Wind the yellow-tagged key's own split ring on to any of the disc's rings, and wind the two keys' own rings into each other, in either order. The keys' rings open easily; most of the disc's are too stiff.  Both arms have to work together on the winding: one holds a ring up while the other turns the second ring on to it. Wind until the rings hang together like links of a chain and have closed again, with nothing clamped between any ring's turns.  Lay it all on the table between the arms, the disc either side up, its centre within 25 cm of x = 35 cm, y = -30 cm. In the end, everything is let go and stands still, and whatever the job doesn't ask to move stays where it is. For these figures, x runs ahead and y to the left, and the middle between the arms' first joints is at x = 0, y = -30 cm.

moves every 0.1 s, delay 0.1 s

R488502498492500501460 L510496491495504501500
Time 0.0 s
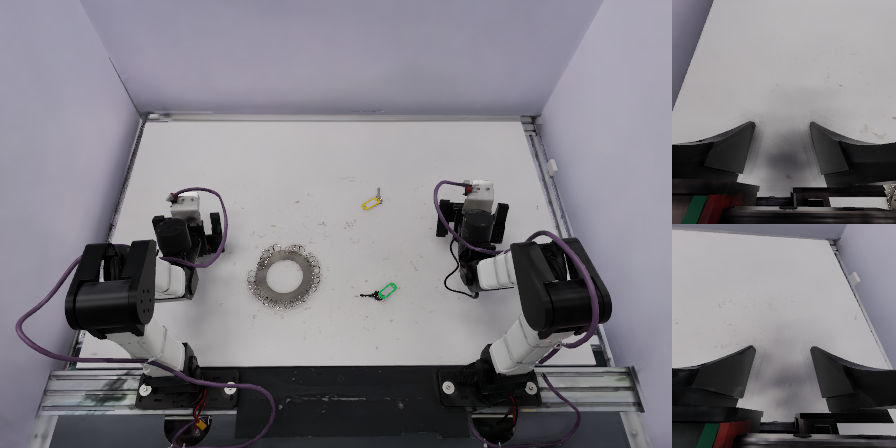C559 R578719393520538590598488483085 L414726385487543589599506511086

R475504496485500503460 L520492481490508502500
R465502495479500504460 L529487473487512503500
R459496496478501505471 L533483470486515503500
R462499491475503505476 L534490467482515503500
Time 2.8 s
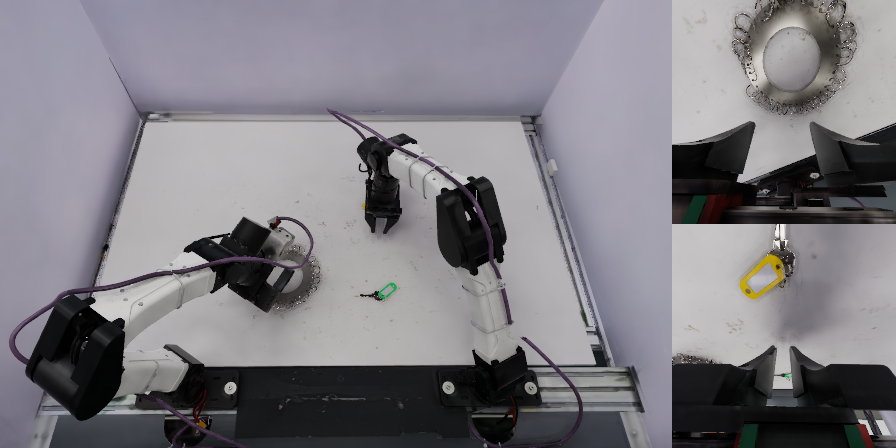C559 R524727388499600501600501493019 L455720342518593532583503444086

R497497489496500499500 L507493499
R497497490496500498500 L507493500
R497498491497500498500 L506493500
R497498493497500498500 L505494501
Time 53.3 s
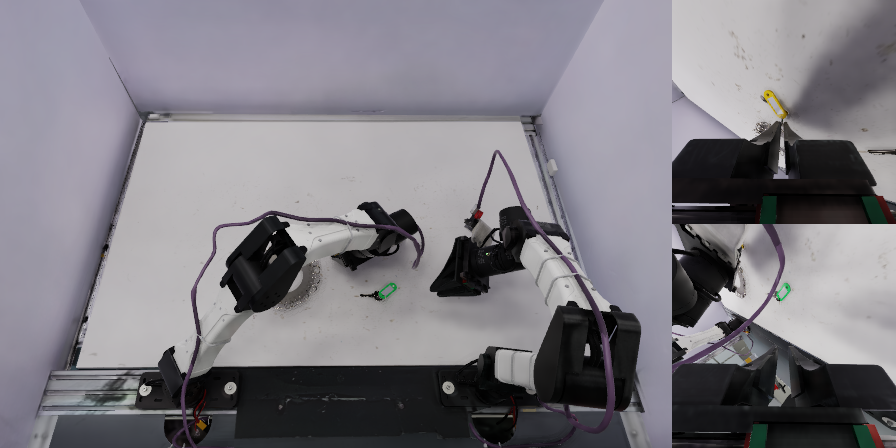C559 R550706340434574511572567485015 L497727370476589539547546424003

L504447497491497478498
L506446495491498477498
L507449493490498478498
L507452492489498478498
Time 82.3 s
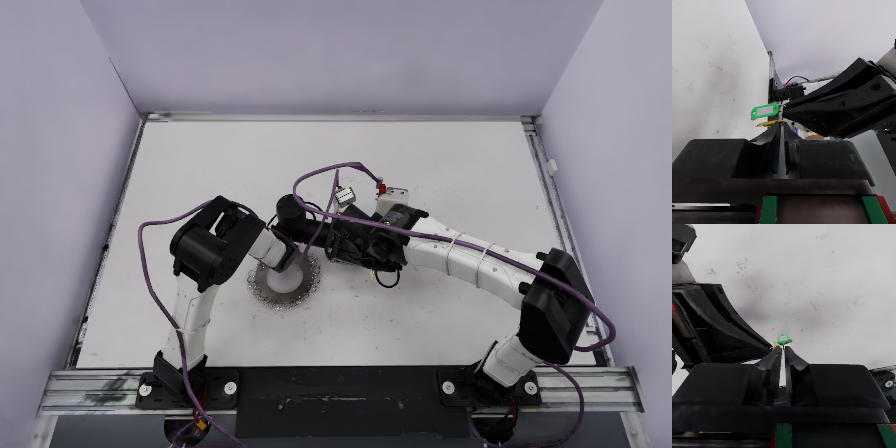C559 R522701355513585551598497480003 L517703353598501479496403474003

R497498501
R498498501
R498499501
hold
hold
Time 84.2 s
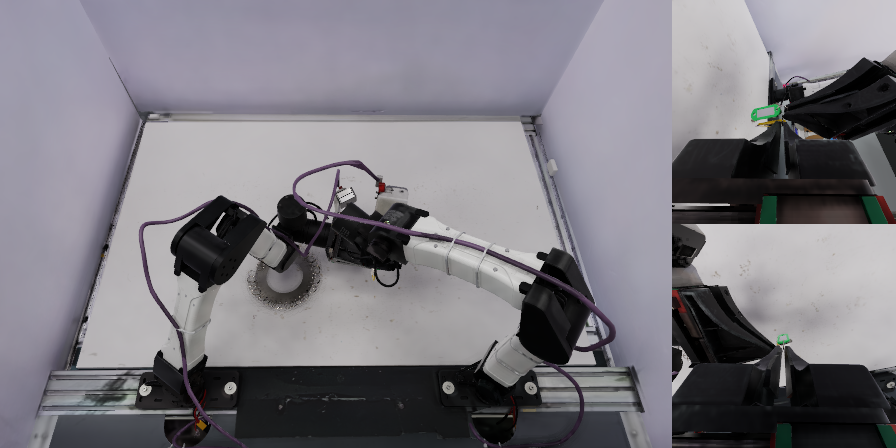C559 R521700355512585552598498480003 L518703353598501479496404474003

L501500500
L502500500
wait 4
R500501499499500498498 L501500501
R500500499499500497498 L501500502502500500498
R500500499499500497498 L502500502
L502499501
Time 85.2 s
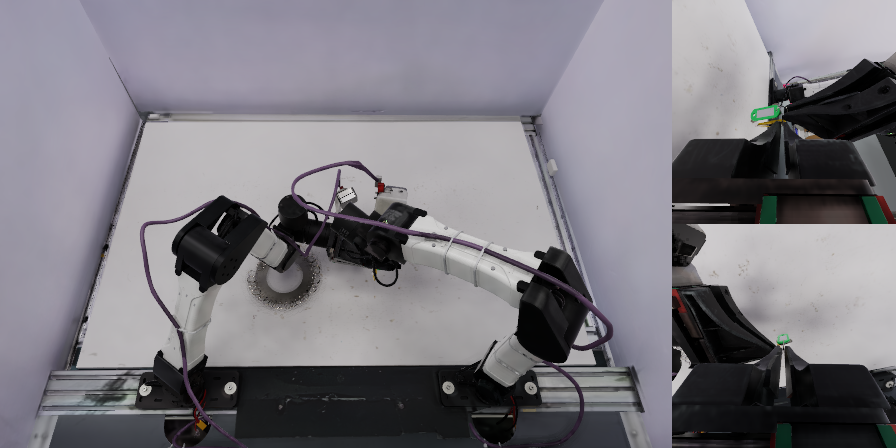C559 R521701355514585551598496480003 L518704353598502479496403474003

R499498498 L502498501
R499498498 L501498500
R499498499 L501498500
R498498499 L500498501
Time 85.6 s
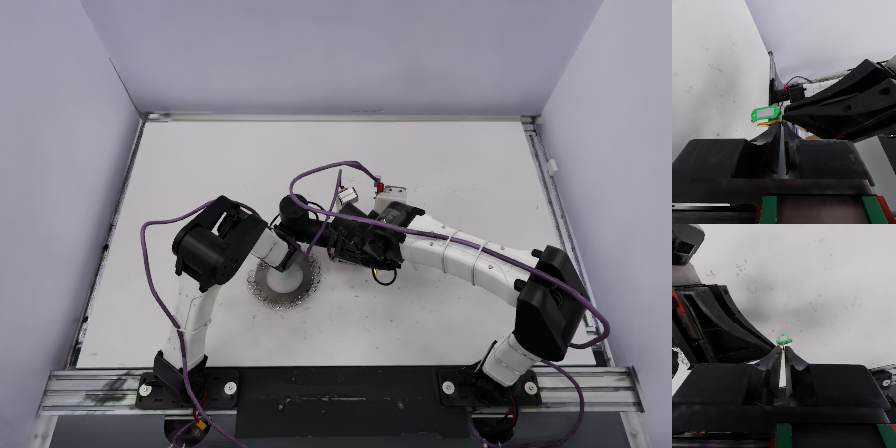C559 R522701355515585551598495479003 L518704353598502479496404474003

R498498499
R498498499 L500498501
R498499499
hold
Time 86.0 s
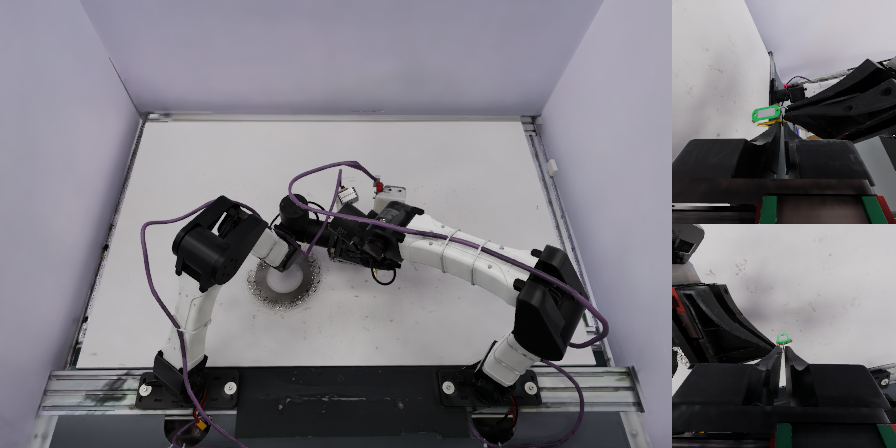C559 R522700355516585551598494480003 L518704353598502479496404473003

R498499500
R498499500
R498499500
R498499500
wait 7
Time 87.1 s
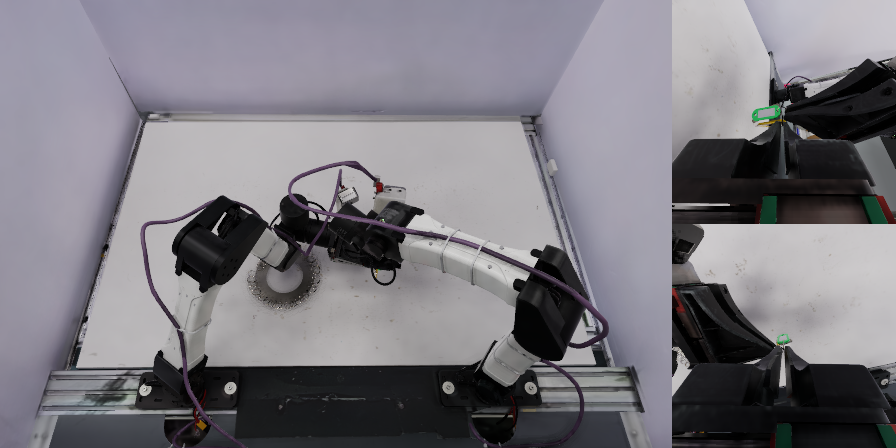C559 R522700355516585551598494480003 L518704353598502479496404473003

hold
hold
hold
L500500501505499499498
L500500501509499498498
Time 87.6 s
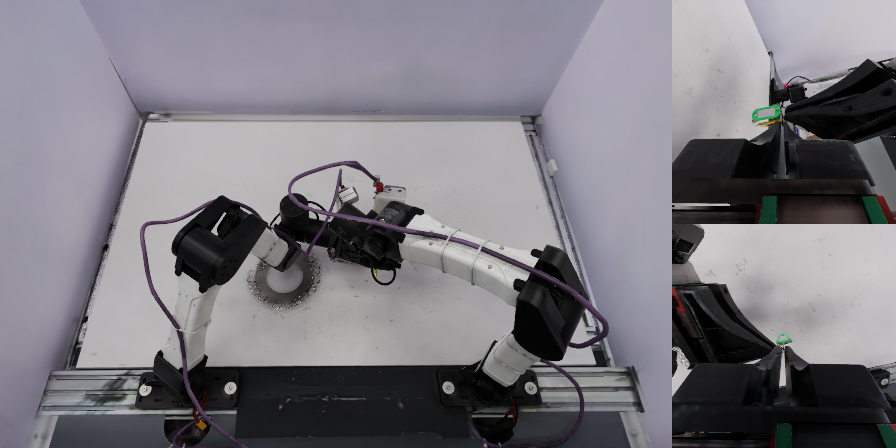C559 R522700355516585551598494480003 L518704353598502479496404472003

L500501501513499497498
L500502501515499497498
L500502501515499497498
L500503501515499497498
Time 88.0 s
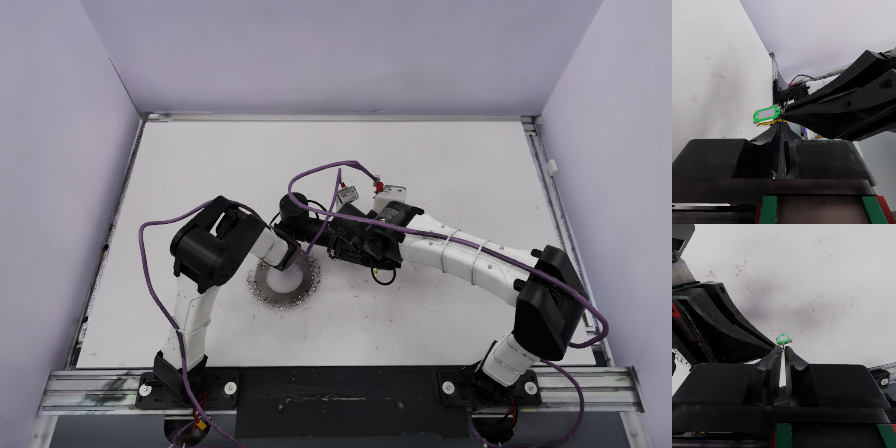C559 R522700355516585551598494480003 L518703353598502478493408461003

L501503501515499497498
L501504502515498497498
L501504502511498497498
L501504501507498498498
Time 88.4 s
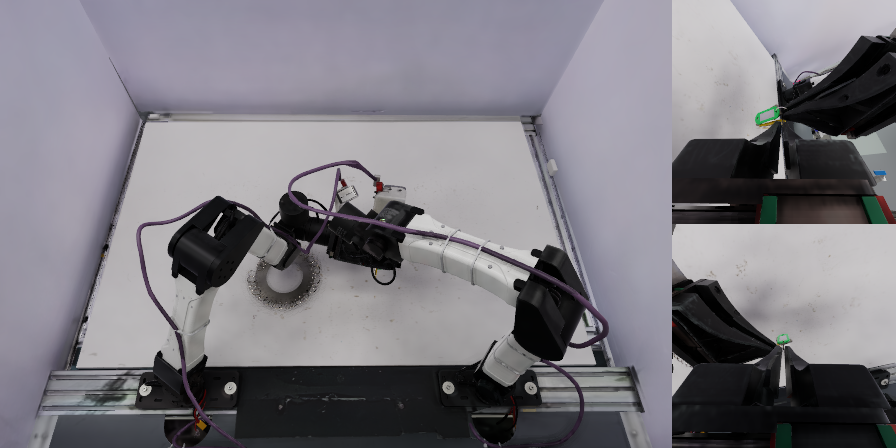C559 R522700355516585551598494479003 L518704353597501478490414450003

L500504501503498499498
L500504501502498499498
L500504501502498499498
L500504501502498499498
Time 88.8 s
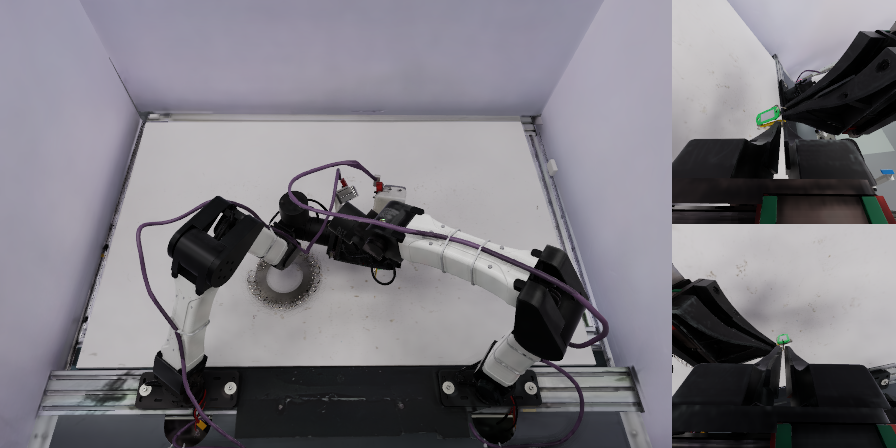C559 R522700355516585551598494479003 L518704353597501477489415448003

L500504501
L500503501
L501504501
L501503501
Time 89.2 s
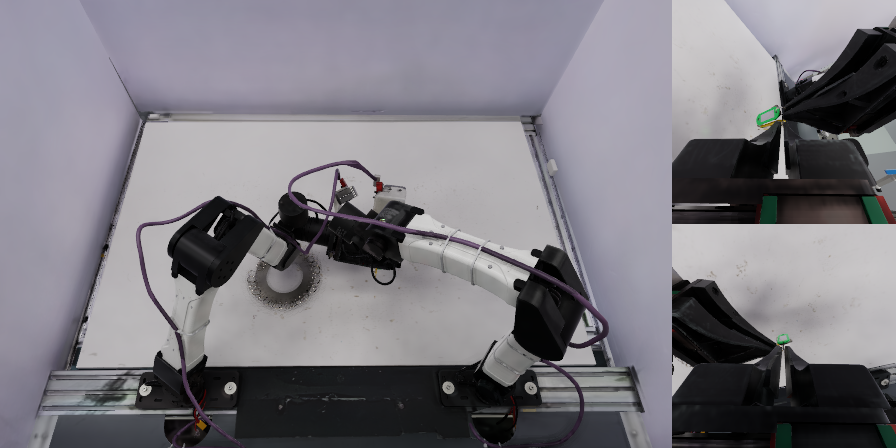C559 R522700355516585551598494479003 L518704353598501478488417446003

L501503501
L501503501
L501503501
L501503501
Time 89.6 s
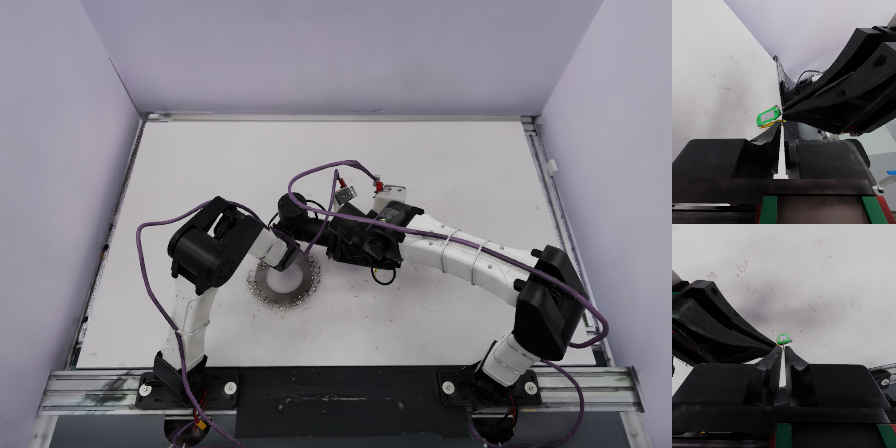C559 R522700355516585551598494479003 L518704353598500478488417445003

L501503501
L501503501
L501504501497499502498
L501504500496499502498
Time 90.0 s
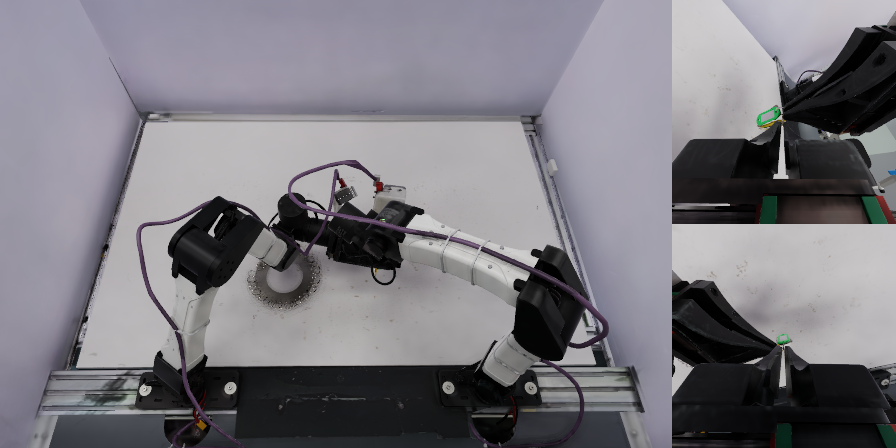C559 R522700355516584551598494479003 L518704353598500478488417445003

L501505500495499502498
L501505500494499502498
L501505500494499502498
L501505501495499502498
L501505501496499502498
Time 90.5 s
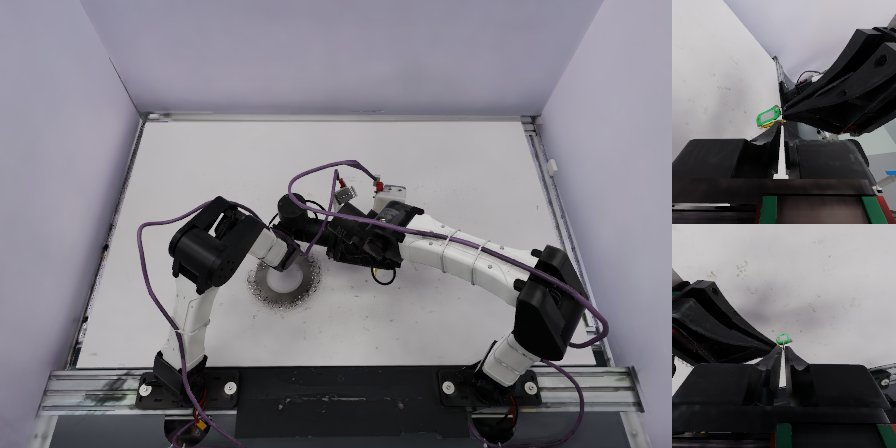C559 R522700355516584551598494479003 L518704353598500479488416446003

L501504502496499502498
L501505502496499502498
L501505502496499502498
L501505502496499502498
L501505502497499502498
L501505502497499502498
L501504502497499502498
L501505502497499502498
L501505502497499502498
L501505501497499502498
L501506501497499502498
L501506500497499502498
L501507500497499502498
L501506501497499502498
L501506502497499502498
L501506502497499502498
L501506503497499502498
L501506502497499502498
L501507502497499502498
L501508501497499502498
L501508501497499502498
L501508502497499502498
L501508502497499502498
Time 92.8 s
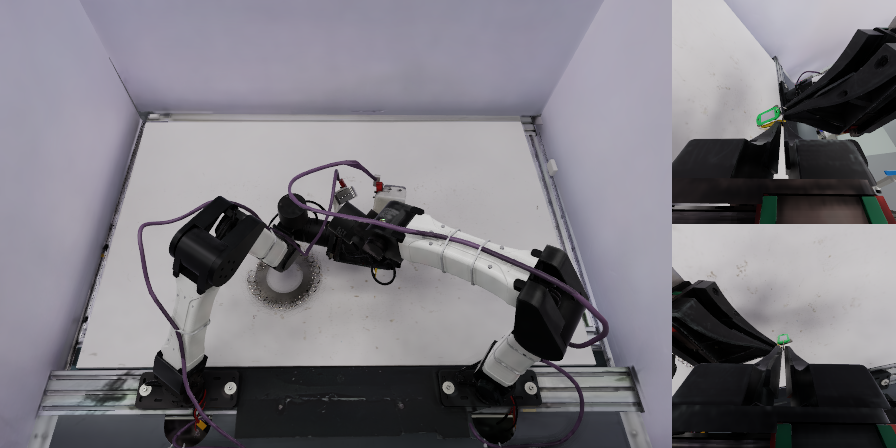C559 R522700355516584551598494479003 L519704353598500479488416447003

L501507503497499502498
L501507503497499502498
L501507503496499502498
L501507503496499502498
L501507503496499502498
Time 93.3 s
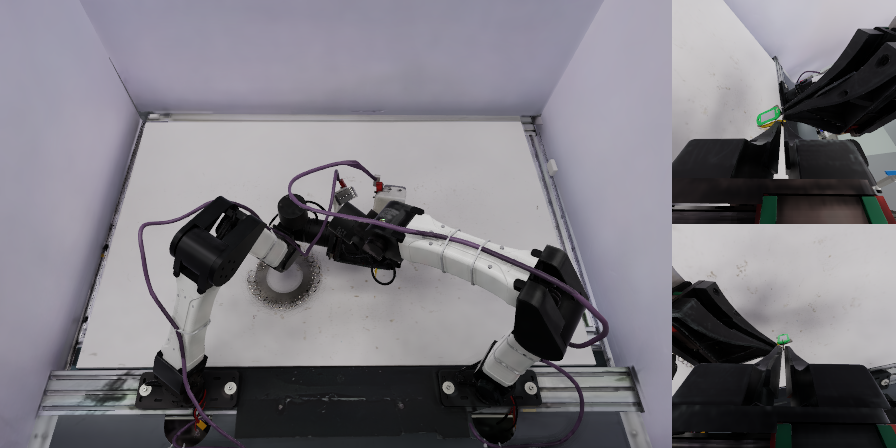C559 R522700355516585551598494479003 L519704353598500479488416447003

L501506503497499502498
L501506503497499502498
L501506503497499503498
L501506503497499503498
L501506504497499502498
L501507503503499501498
L500507503508499500498
L500507504511499499498
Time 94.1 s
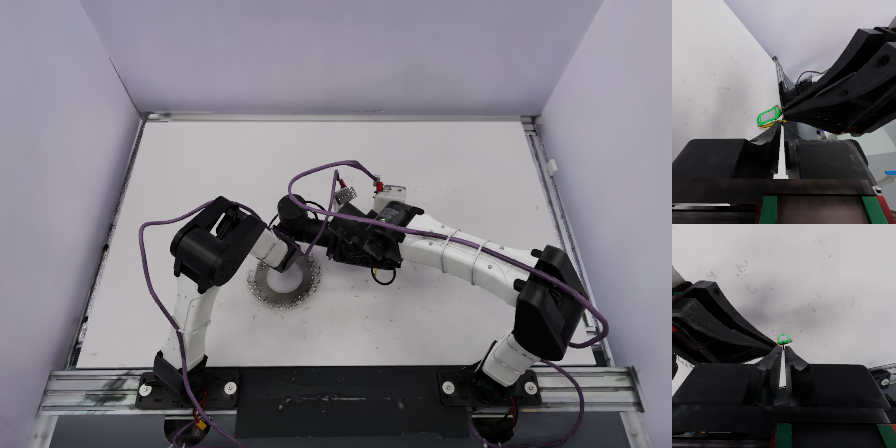C559 R522700355516585551598494479003 L519704353598500479488417446003

L500506505512499499498
L499505505512499499498
L499504506512498499498
R498498500 L499504506508498500498
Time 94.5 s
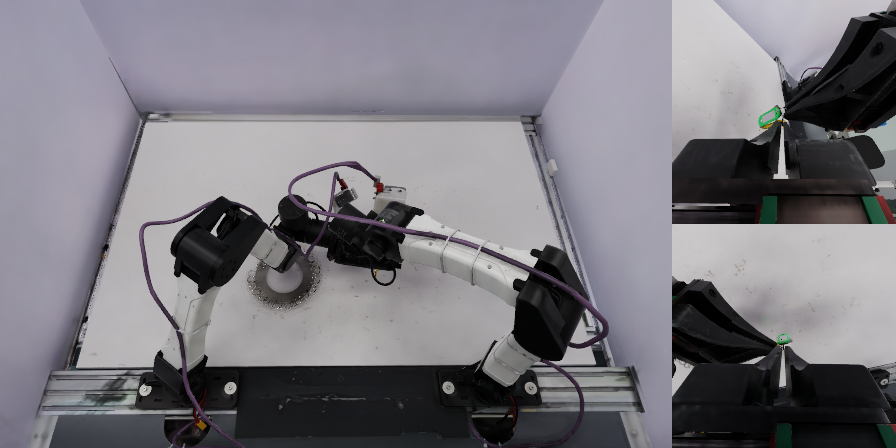C559 R522701355516585551598494479003 L519705353597499478485423438003

R498498501 L499504505505498501498
R498498501 L499503505503498501498
R498498501 L498503505502498502498
R498498500 L498503505501498502498
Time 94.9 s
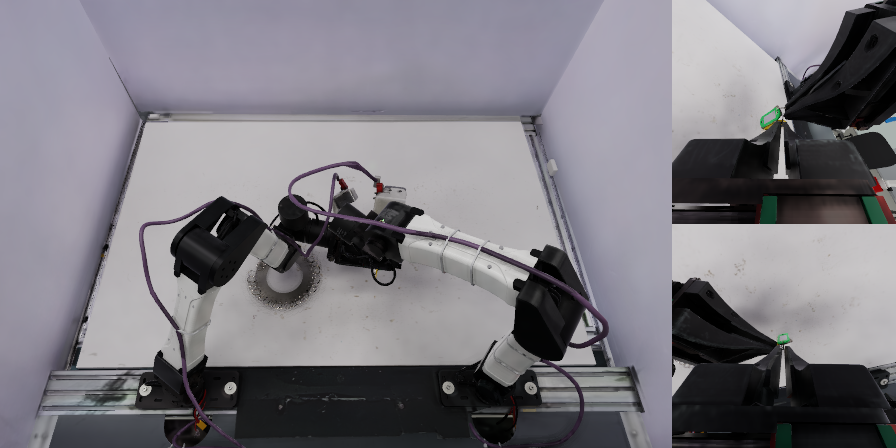C559 R522701355516585551598494479003 L519705353597499477484427433003

R498498501 L499503505500498502498
R498498501 L498503505499498502498
R498498501 L498503504499498502498
R499498501499500501498 L498502505502498502498
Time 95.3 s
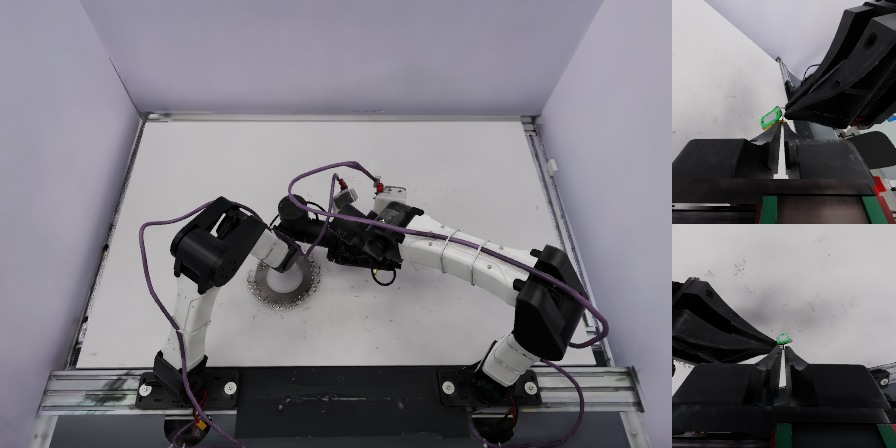C559 R522701355516585551598494480003 L519705353597499477484428432003

R498498501498500502498 L498502505506498501498
R499498501496500503498 L498501506509498501498
R498498501495500503498 L498501506510498501498
R498498501493500504498 L498500506513498501498
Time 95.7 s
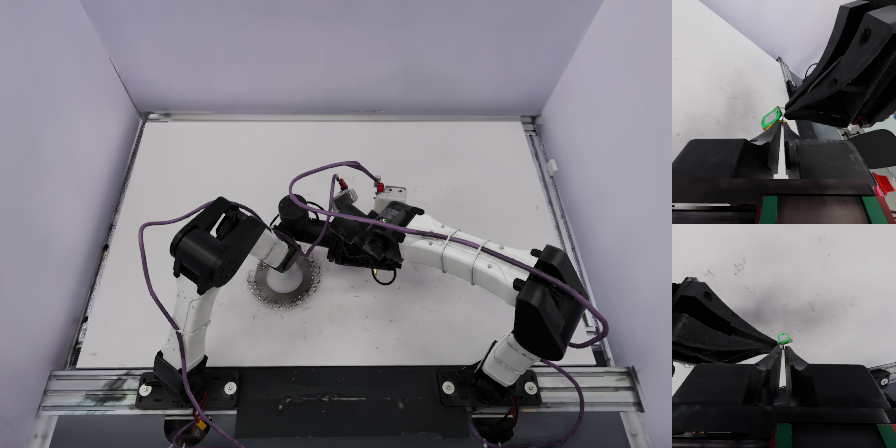C559 R522701355515586549598494479003 L519705354597500477483433428003

R498497501492500504498 L498499506516498500498
R497496501491500505498 L497498506518498499498
R497496500491499505498 L497497505519498499498
R497496499492499504498 L497498505514498499498
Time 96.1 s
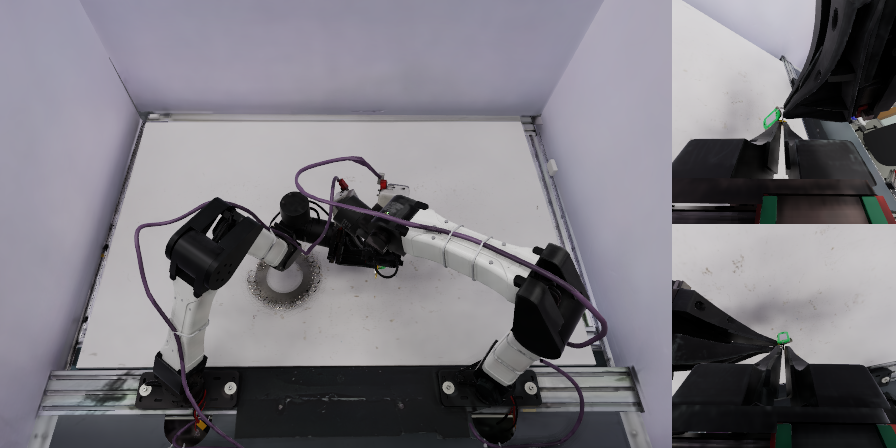C559 R523701356513588545598496478003 L519705354597501477482442421003

R497496498494499503498 L497499504509498500498
R497497498495499502498 L497499504505498501498
R497497497496499501498 L497499504503497501498
R497497497496499501498 L497499504502497501498
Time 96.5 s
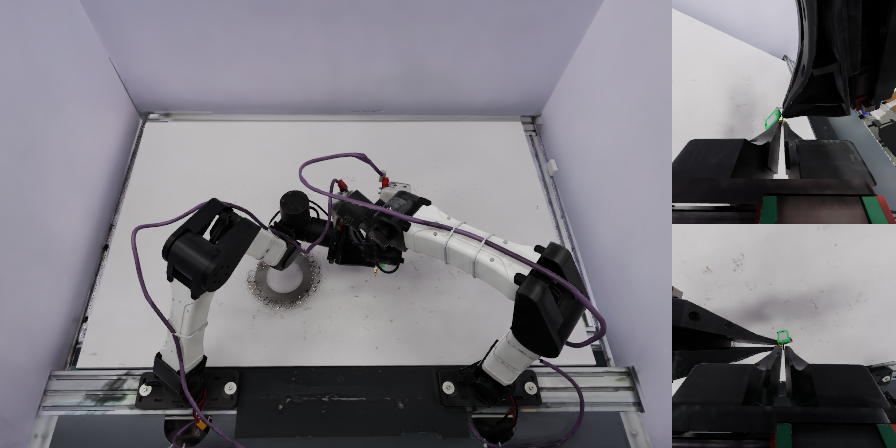C559 R523701356512589543598497478003 L519705354597502477481450416003

R497496497496499501498 L497498504501497501498
R497496497496499501498 L497498504501497501498
R497496497496499501498 L497498504
R497496497497499501498 L497499504500497501498
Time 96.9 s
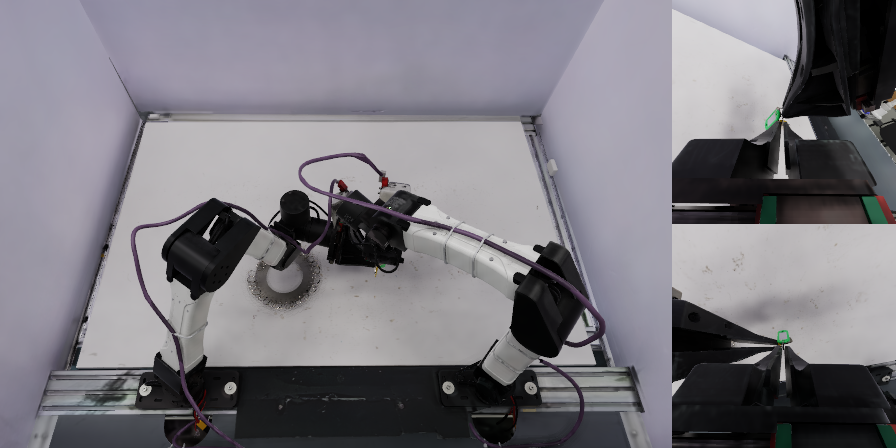C559 R523701356512590543598497478003 L519705354597502476481450416003

R497496497497499501498 L497499504498497502498
R497496497497499501498 L497500504497497502498
R498496497 L497500504496497502498
R497496497 L497501504494497502498
R497496497498499501498 L497501503493497503498
R497497497 L497501503494498502498
R498497497 L497502503495498502498
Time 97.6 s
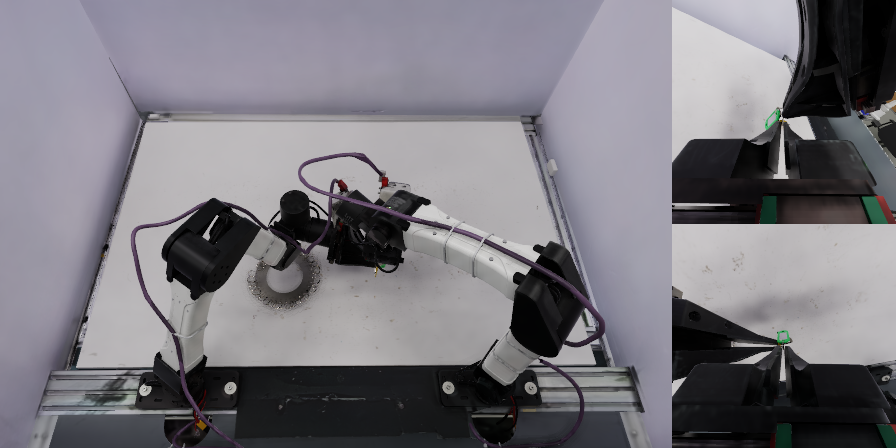C559 R522701356512590543598497478003 L519705354597502477481449416003

R497497497 L497501503495498502498
R498497497 L497502503496498502498
R498497497 L497502503496498502498
R498497497 L497501503496498502498
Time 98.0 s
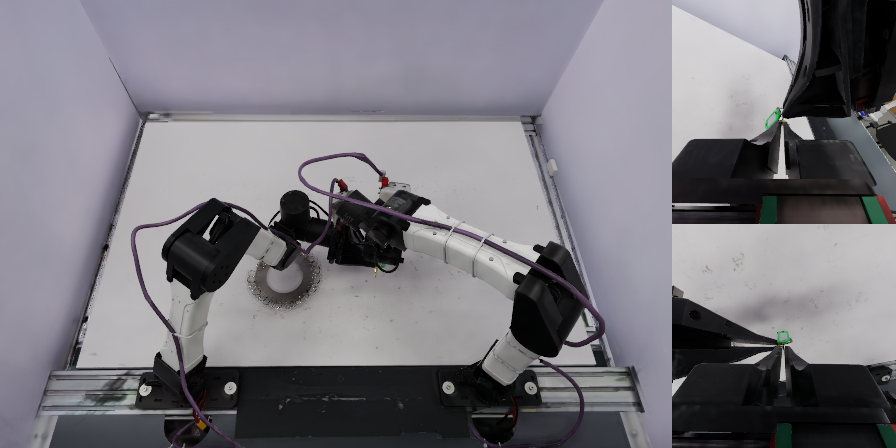C559 R522701356512590543598497479003 L519705354597502477482447417003

R497497497 L497502503496498502498
R497497497 L497501503496498502498
R498497497498499501504 L498501503497498502498
R498497497 L498501503497498502498
R497497498 L497501503497498502498
R498497498 L497501503497498502498
R498497497 L497501503497498502498
R498497497 L497501503497498502498
R498497497 L497501503497498502498
R498497498 L497501503497498502498
R498497497 L497501503497498502498
R498497498 L497501503497498502498
R498497497 L497501503497498502498
R498497498 L497501503497498502498
R498497498 L497501503497498502498
R498497498 L497501503497498502498
R498497497 L497501503497498502498
R498497498 L497502503497498502498
R498497498 L496501503497498502498
R498497498 L496501503497498502498
R498497498 L496501503497498502498
R498497498 L495501503497498502498
R498497498 L495501504497498502498
R498497498 L495501503497498502498
R498497498 L495501503497498502498
R498497498 L495501503497498502498
R498497498 L495501503497498502498
R498497498 L495501503497498502498
R498497498 L495501503497498502498
R498497498 L495501503497498502498
R498497498 L495501503497498502498
R498497497 L495501503497498502498
R499497497 L495501503497498502498
R500497497 L496501503497498502498
R500497497 L496501503497498502498
R500497497 L496501503497498502498
R501497497 L497501503497498501498
R501497497 L497501503497498502498
R501497497 L497501503497498502498
R501497497 L497501503497498501498
R501497497 L497501503497498501498
R501497497 L497501503497498501498
R501497497 L497501503497498501498
R501497497 L497501503498498501498
R501497497 L497501503
